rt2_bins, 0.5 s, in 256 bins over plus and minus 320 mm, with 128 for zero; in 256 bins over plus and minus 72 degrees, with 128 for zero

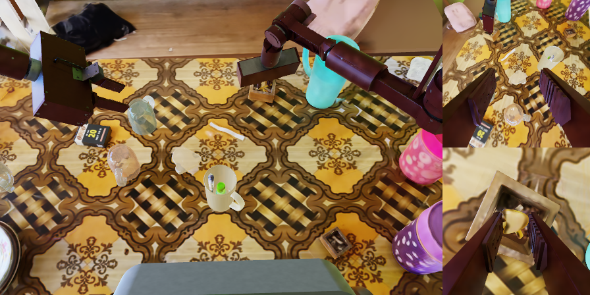R 720 -142 50, 34 -4 -94, 20 -97 11, 24. L 467 200 323, 18 -68 -71, -97 -26 0, 44. Camera 23 8 898, 49 -2 -87, -3 -100 0

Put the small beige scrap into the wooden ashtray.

0 128 128 130 128 128 128 147 128 128 128 128 128 128 130
